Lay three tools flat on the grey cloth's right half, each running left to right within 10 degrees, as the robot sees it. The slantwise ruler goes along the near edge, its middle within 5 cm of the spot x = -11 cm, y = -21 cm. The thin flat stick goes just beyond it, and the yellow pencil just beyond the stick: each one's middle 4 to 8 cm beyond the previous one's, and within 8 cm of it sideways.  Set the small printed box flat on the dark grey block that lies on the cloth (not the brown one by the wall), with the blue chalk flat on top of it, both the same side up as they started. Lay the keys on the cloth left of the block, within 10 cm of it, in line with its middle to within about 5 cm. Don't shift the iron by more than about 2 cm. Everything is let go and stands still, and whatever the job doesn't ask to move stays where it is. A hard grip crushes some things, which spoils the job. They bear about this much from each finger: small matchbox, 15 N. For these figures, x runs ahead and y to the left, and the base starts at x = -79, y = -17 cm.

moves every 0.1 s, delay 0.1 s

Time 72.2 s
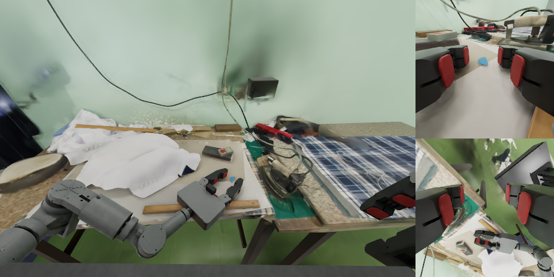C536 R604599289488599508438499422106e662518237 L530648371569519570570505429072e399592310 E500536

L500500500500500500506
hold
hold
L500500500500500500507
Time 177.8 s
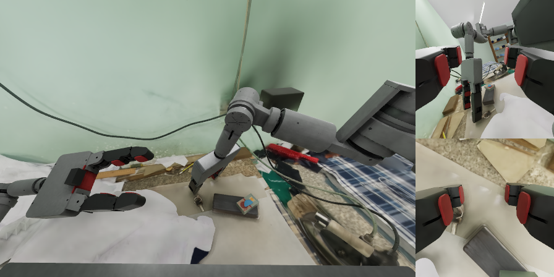C535 R496641361480592533578494562106e584545311 L455574315598483497504541409106e340534285 E500536

hold
R500501500
R500502500
R500503500
R500503500
R501504500e499506501
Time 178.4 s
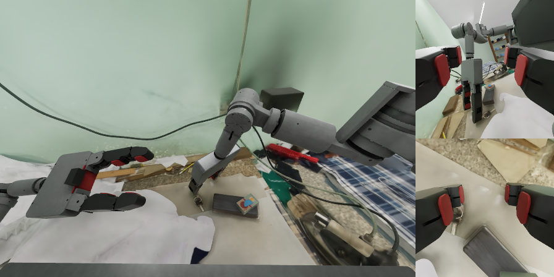C535 R495642361480592533578495563105e585546311 L455574315598483497504541409106e340534285 E500536

hold
hold
R501500500
hold
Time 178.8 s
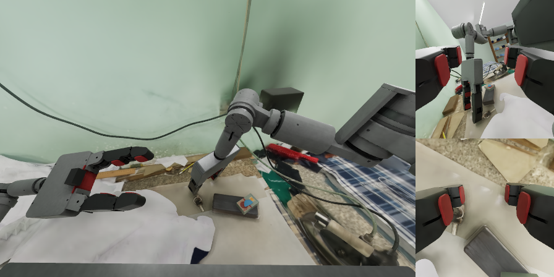C535 R495642361480592533578495563104e585546311 L455574315598483497504541409106e340534285 E500536

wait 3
R500497500
R500493499
R501496495
R503499491
R503501488
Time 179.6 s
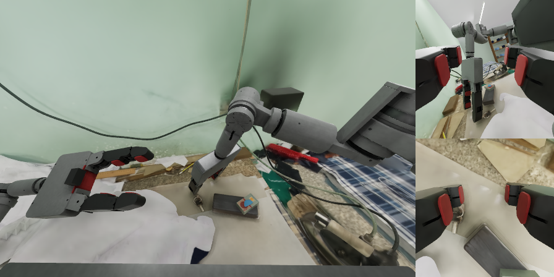C535 R496641359480592533578495562106e586546312 L455574315598483497504541409106e340534285 E500536

R503501488
R504500487
R504500486
R502500492
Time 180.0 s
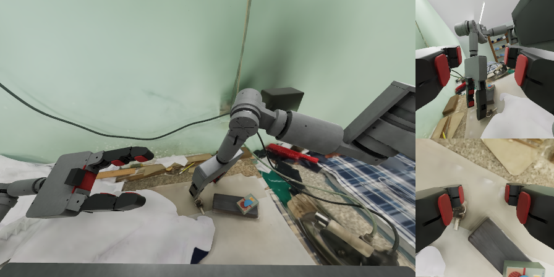C535 R497641354480592533578495562106e587545312 L455574315598483497504541409106e340534285 E500536

R502501492
R503501489
R503500489
R502500491
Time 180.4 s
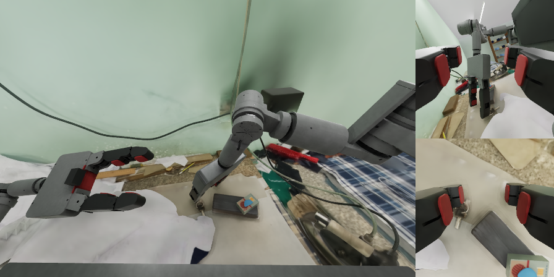C535 R498641350480592533578495562106e588545312 L455574315598483497504541409106e340534285 E500536

R501500495
R500500498
R499495502
R498491505
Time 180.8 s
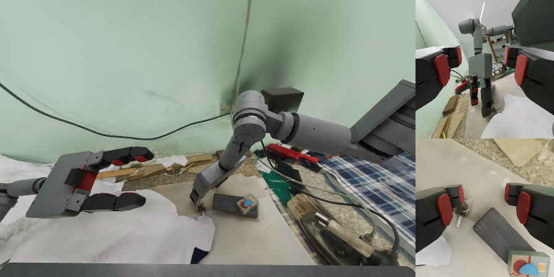C535 R498639349480592533578495562106e589544312 L455574315598483497504541409106e340534285 E500536

R499493504
R498491503
R499489504
R499487504
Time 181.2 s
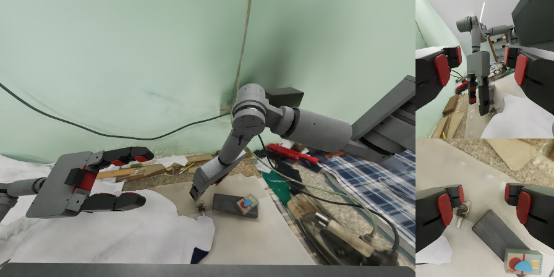C535 R498636351480592533578495562106e588542311 L455574315598483497504541409106e340534285 E500536

R499487504
R499489504
R499489503501500501500
R498487502502500501500
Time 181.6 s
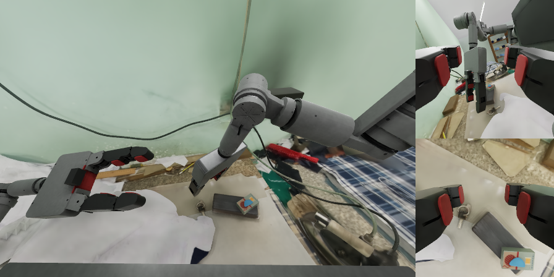C535 R498631353480592534578495562106e588540311 L455574315598483497504541409106e340534285 E500536

R498487502502500502500
R498487502502500502500
R498487503502500502500
R498486503502500502500
